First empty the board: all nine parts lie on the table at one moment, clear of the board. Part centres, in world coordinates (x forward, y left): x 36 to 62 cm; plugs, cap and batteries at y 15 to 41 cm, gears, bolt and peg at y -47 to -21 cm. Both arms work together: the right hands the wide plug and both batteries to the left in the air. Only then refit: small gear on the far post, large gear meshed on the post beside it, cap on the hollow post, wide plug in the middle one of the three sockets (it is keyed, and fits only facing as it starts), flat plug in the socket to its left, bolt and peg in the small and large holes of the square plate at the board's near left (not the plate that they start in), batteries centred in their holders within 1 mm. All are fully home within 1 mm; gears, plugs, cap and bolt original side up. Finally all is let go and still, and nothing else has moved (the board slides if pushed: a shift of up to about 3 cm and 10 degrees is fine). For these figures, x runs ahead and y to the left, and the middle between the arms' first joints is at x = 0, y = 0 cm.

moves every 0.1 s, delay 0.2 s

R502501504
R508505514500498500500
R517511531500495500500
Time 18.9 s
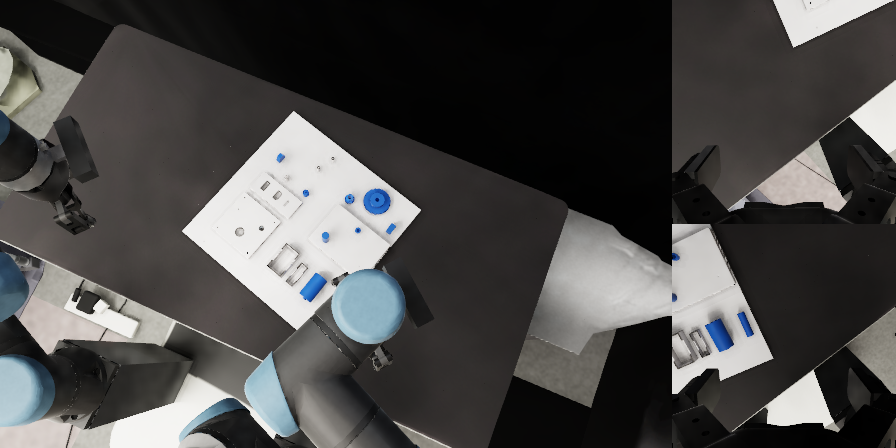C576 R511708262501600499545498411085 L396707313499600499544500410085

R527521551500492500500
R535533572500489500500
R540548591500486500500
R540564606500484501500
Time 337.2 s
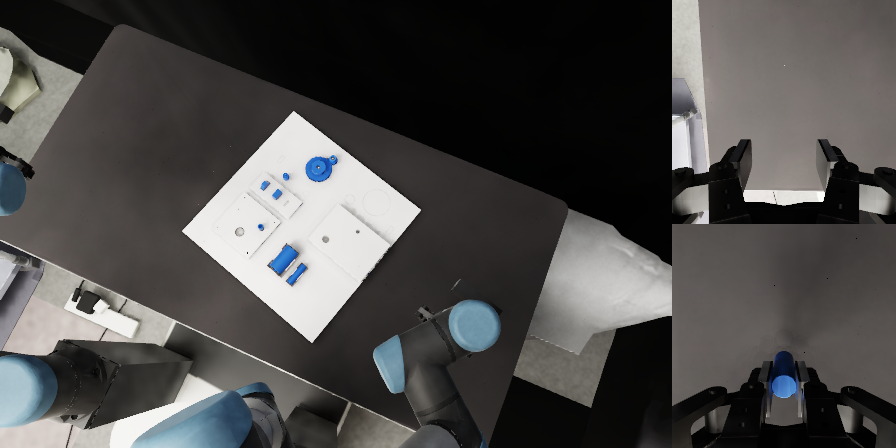C576 R554770261500600500577500436015 L345740338500600500592500462045

R455496562
R437494576
R419493587
R400492592
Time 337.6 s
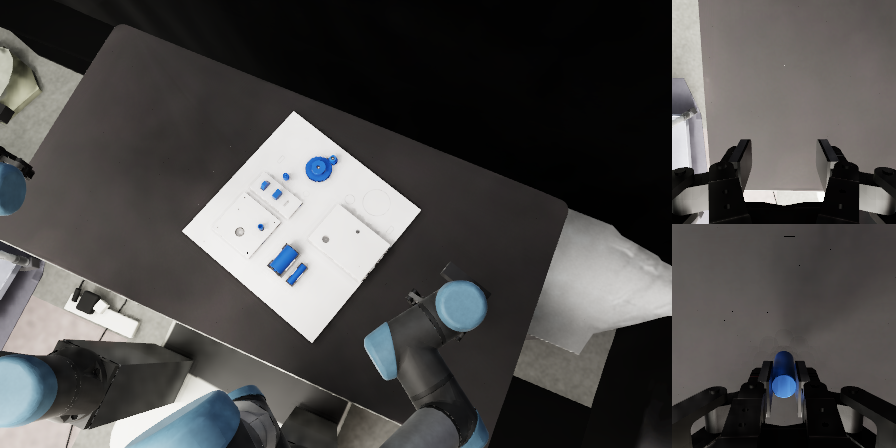C576 R546769273500600500577500436015 L345740338500600500592500462045

R417494572
R404494570
R390494567
R410496551
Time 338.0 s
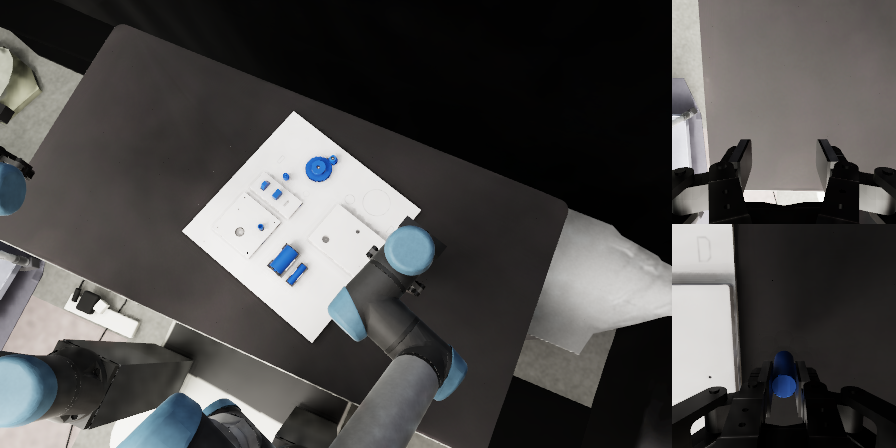C576 R526767293500600500577500436015 L345740338500600500592500462045

R393495551
R381495546
R403496534
R391496530
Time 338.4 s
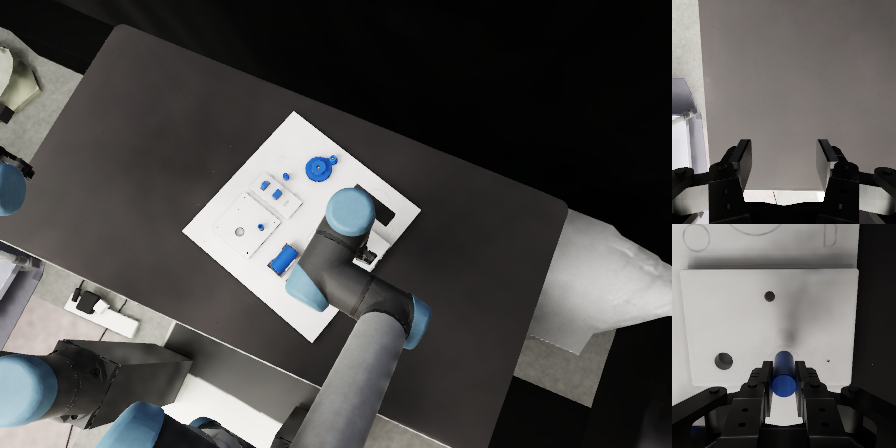C576 R502765307500600500577500436015 L345740338500600500592500462045

R386496524
R380496518
R383496512
R397497506
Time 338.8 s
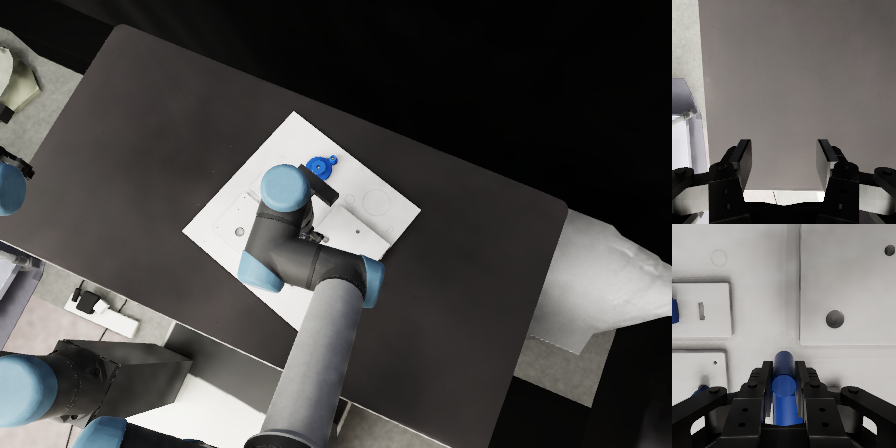C576 R475764315500600500577500436015 L345740338500600500592500462045

R422498502
R449500499
R470501499
R485501499
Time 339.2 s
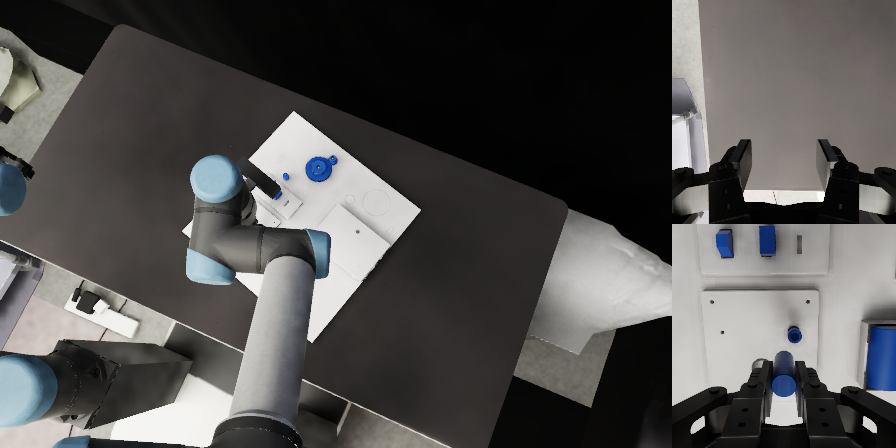C576 R452762316500600500577500436015 L345740338500600500592500462045

R493502499
R497502499
R498502499
R499502499
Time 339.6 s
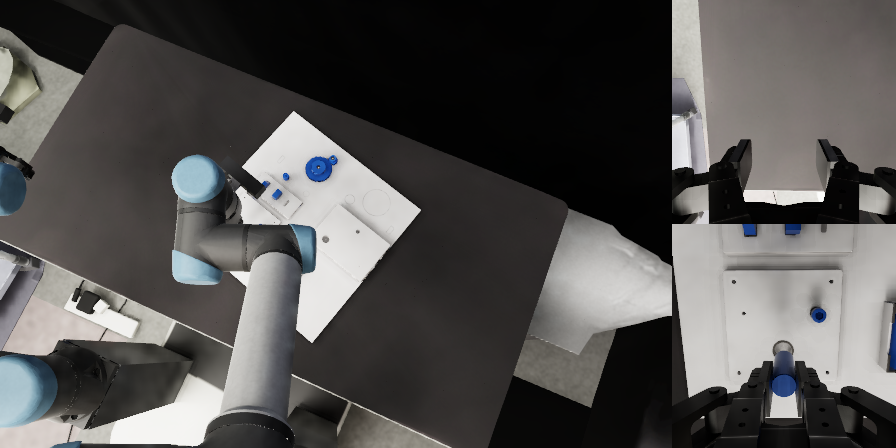C576 R449762316500600500577500436015 L345740338500600500592500462045

hold
hold
hold
hold
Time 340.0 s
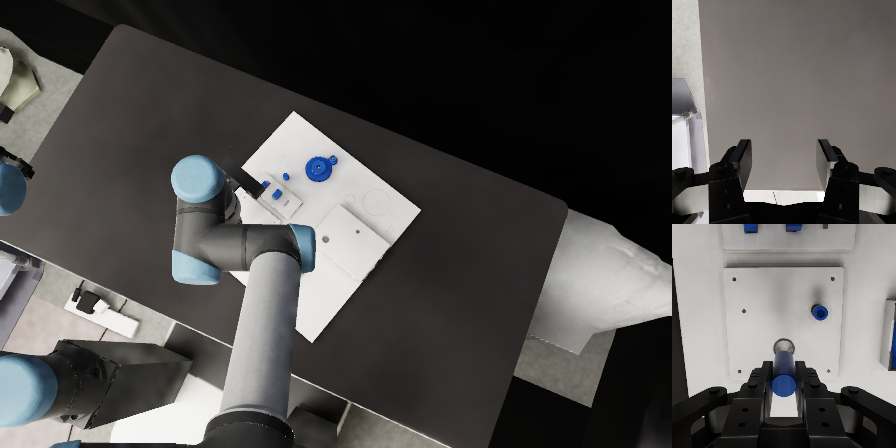C576 R448763316500600500577500436015 L345740338500600500592500462045

hold
R500503500
R500506500
R500509500
R500511500
R500511499
R500511499
R500510499
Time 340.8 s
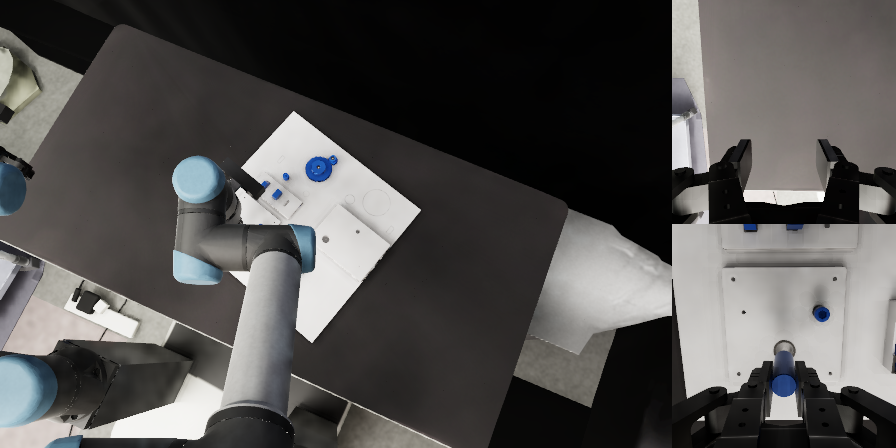C576 R448765316500600500577500436015 L345740338500600500592500462045

R500509499
R500509499
R500508499
R500507498
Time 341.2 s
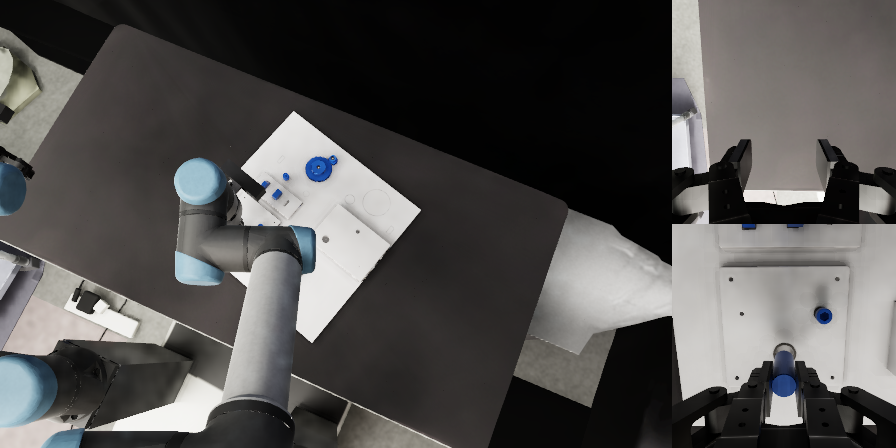C576 R448767316500600500577500436015 L345740338500600500592500462045

R500507498
R500506498
R500505499
R500505499
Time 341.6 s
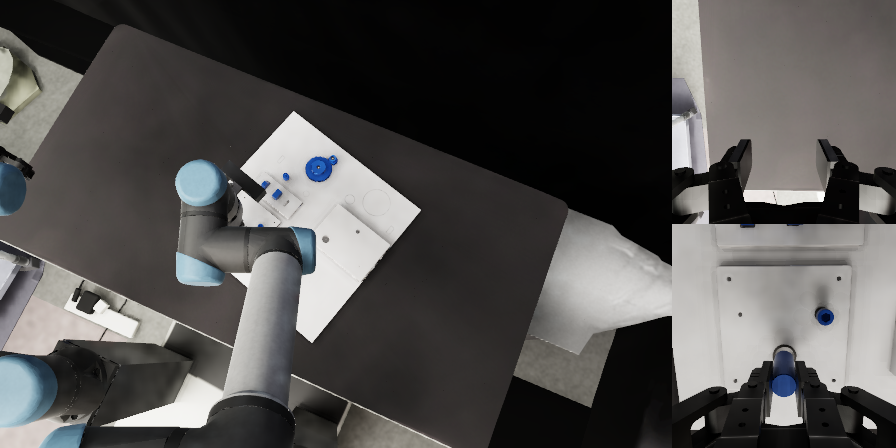C576 R448768316500600500577500436015 L345740338500600500592500462045

R500505499
R500505499
R500504499
R500504499
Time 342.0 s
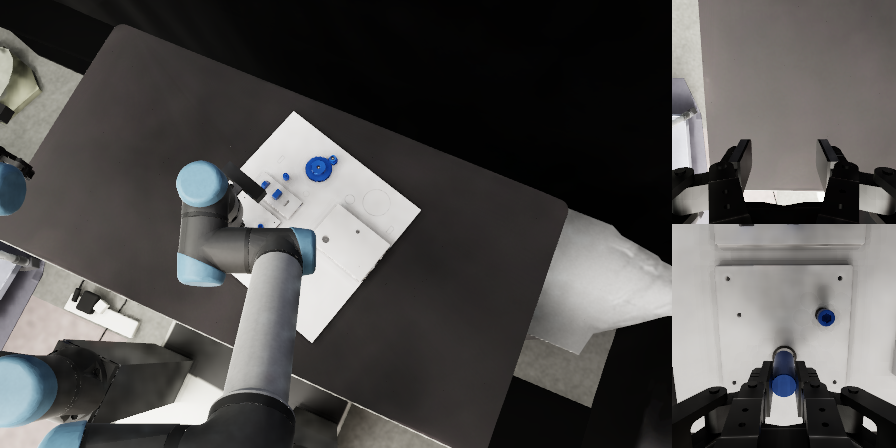C576 R448769316500600500577500436015 L345740338500600500592500462045

R500503499
R500503499
R500503499
R500502499
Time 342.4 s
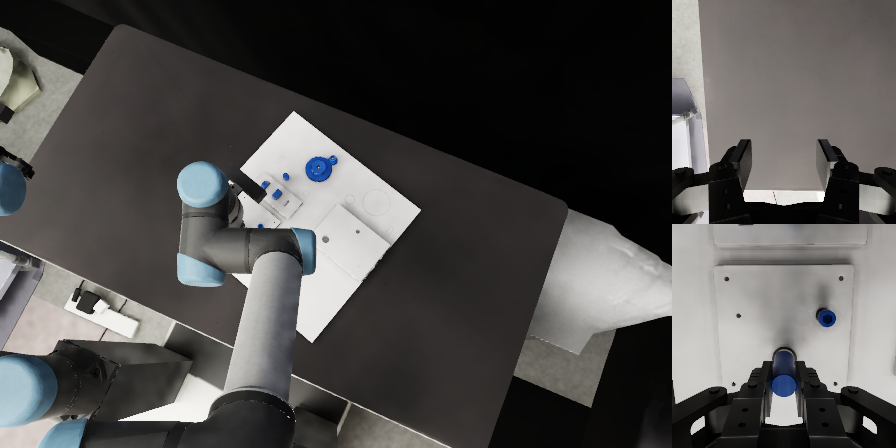C576 R448770316500600500577500436015 L345740338500600500592500462045

R500502499
R500502499
hold
hold
R500501500
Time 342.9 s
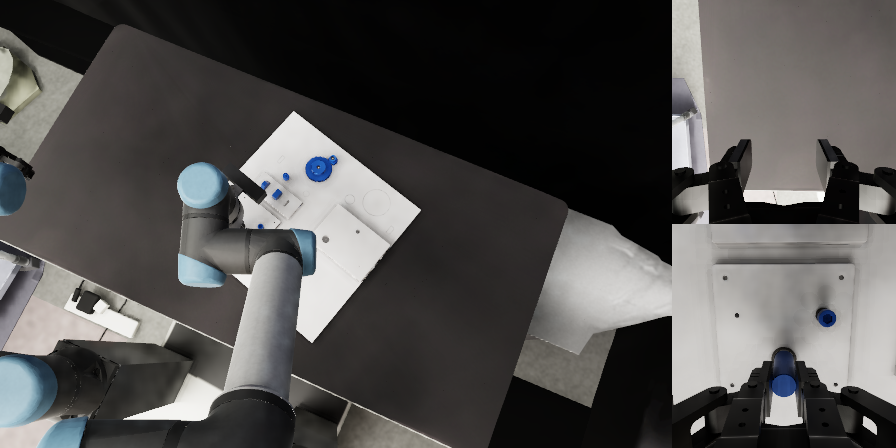C576 R448771316500600500577500436015 L345740338500600500592500462045

hold
hold
R500501500
hold
R500502500
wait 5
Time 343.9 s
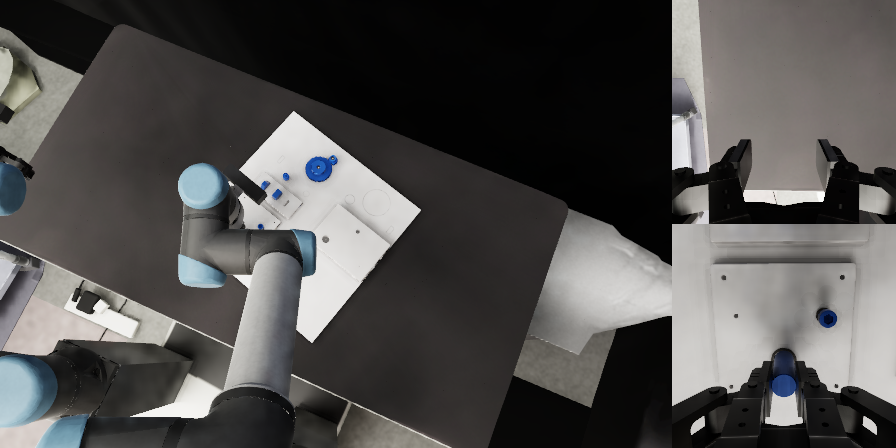C576 R448771316500600500577500436015 L345740338500600500592500462045

R500501500
R500502500
hold
R500502500
R500502500
R500502500
R500502500
R500502500
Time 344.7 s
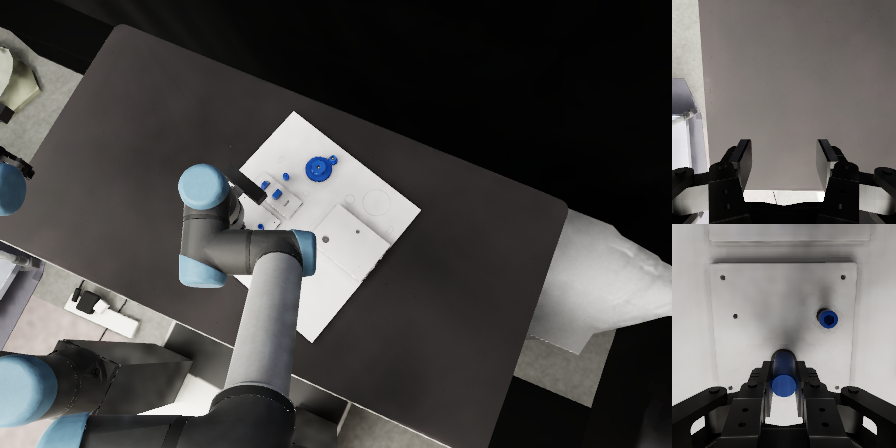C576 R448772316500600500577500436015 L345740338500600500592500462045

R500502500
hold
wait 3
R500501500500500500514
R500501500500500500509
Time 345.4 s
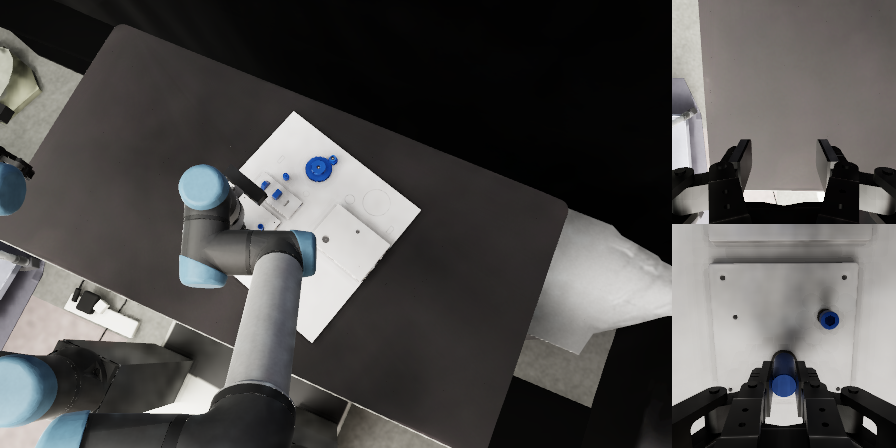C576 R448772316500600500577500436015 L345740338500600500592500462045

R500501500500500500509
R500501500500500500509
R500495500500500500529
R500488500500500500518
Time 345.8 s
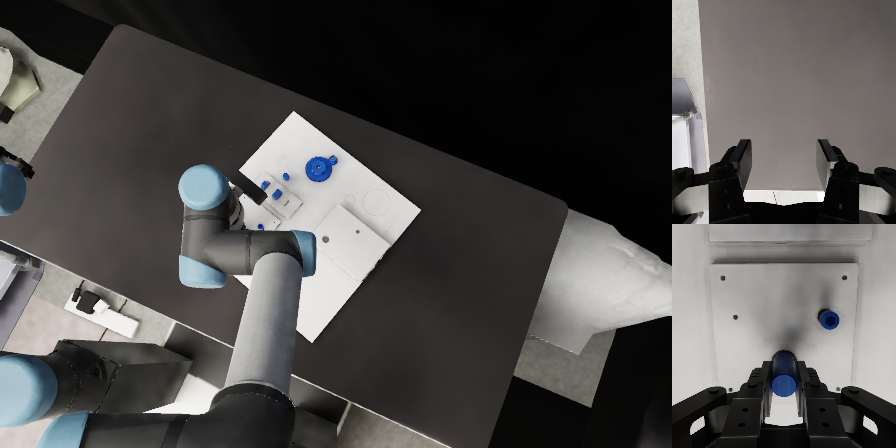C576 R448773316500600500577500436027 L345740338500600500592500462045

R500482500500500500521
R500476500500500500521
R500473501501500500514
R500476502
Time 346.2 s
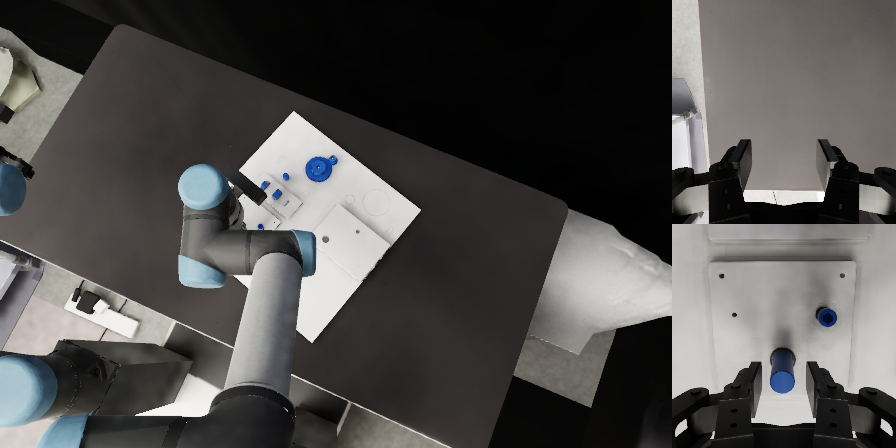C576 R448771315500600499577500436045 L345740338500600500592500462045

R500481502
R500487502
R500491502
R500493502
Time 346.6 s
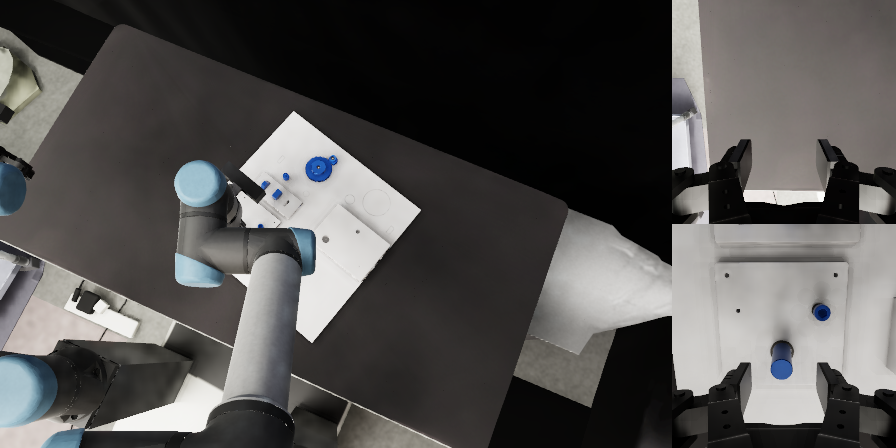C576 R448767315500600499577500436045 L345740338500600500592500462045

R500494502
R500495502
R500496502
R500498501
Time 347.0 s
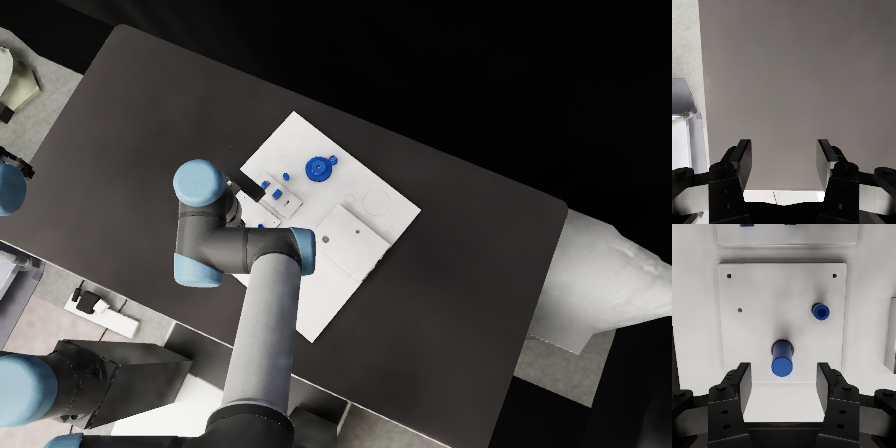C576 R448765315500600500577500436045 L345740338500600500592500462045

hold
hold
hold
hold
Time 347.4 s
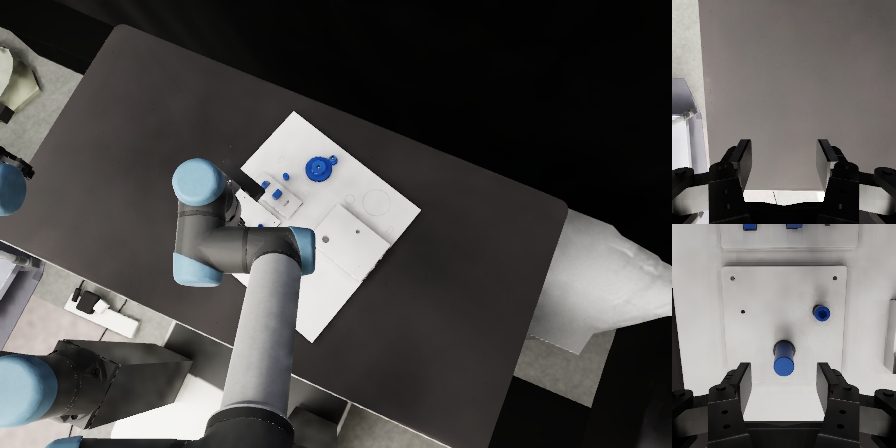C576 R448764316500600500577500436045 L345740338500600500592500462045

R508490500
R529463498
R556428492
R577398481
R567412482
R567409473
R553426472
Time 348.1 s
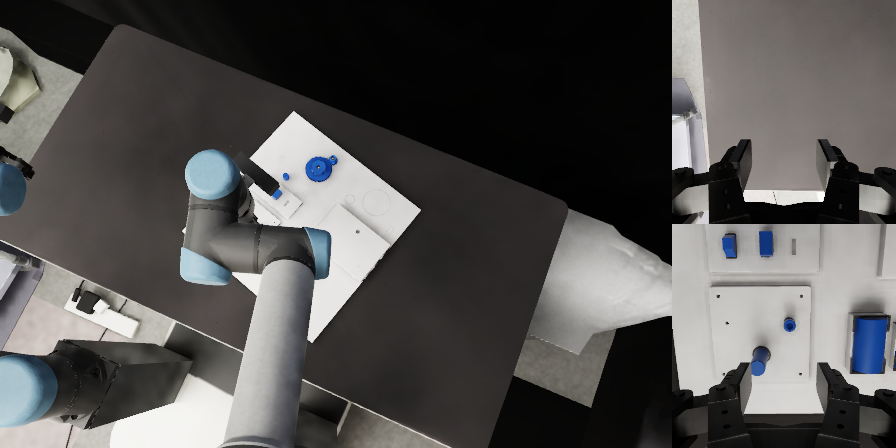C576 R461747314500600500577500436045 L345740338500600500592500462045

R538446478
R524465484
R514481491
R507491496
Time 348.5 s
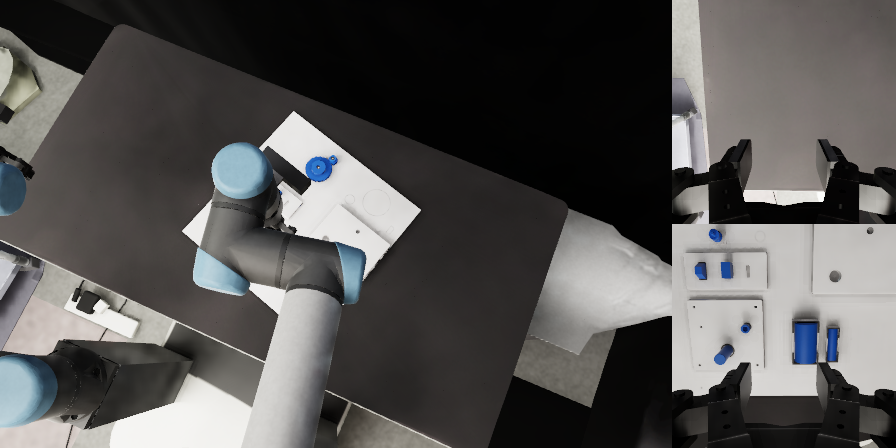C576 R473731308500600500577500436045 L345740338500600500592500462045

R504496498
R502498499
hold
hold
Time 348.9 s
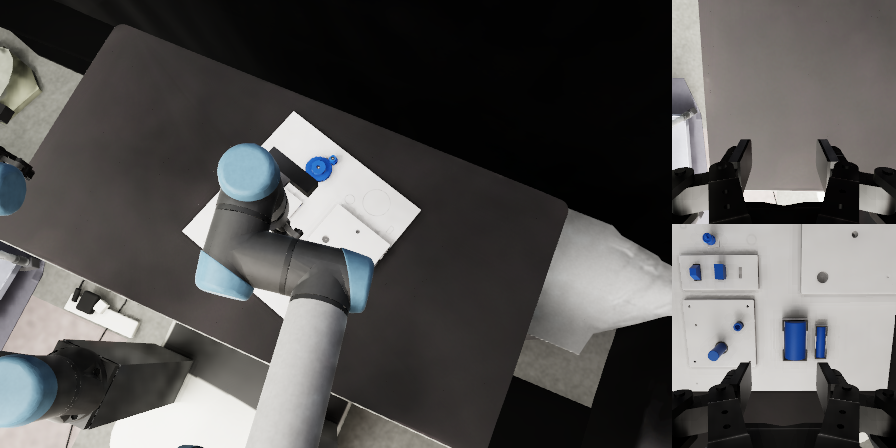C576 R474729307500600500577500436045 L345740338500600500592500462045

hold
hold
hold
hold
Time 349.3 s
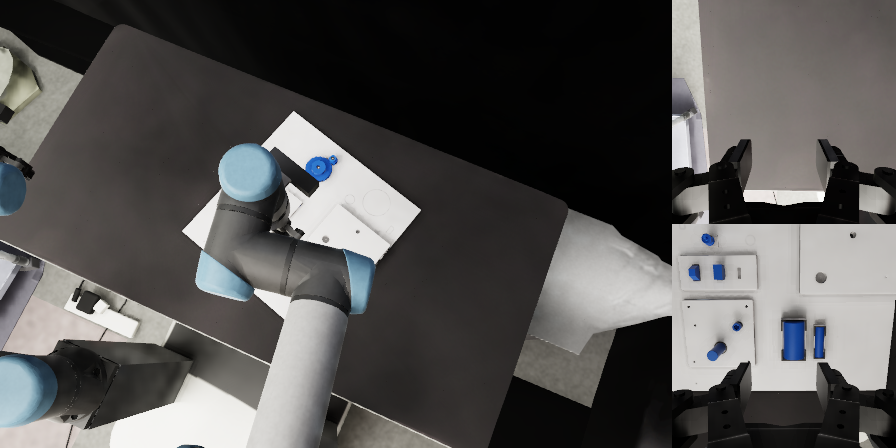C576 R475729307500600500577500436045 L345740338500600500592500462045

hold
hold
hold
hold
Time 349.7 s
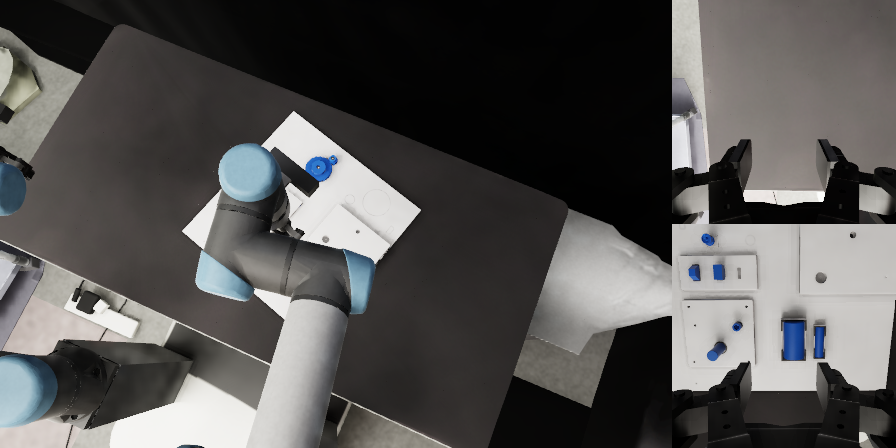C576 R475729307500600500577500436045 L345740338500600500592500462045

hold
hold
hold
hold
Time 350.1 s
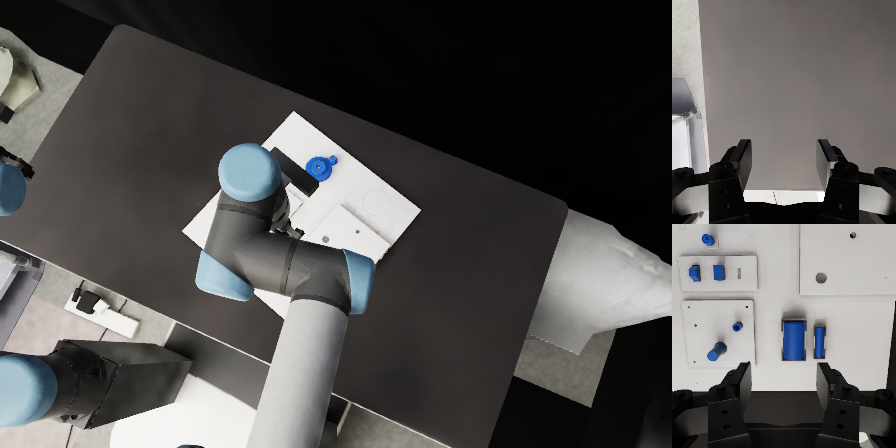C576 R475729307500600500577500436045 L345740338500600500592500462045

done
